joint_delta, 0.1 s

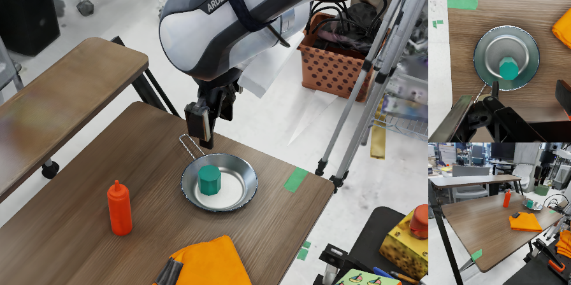R joints -7 25 -8 -114 4 139 -25, 591 -153 169, 0 -1 -100, -14 99 -1, 66. Camera 218 393 813, 40 -58 -71, -82 -57 0

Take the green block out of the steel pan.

R479607512569522538471501
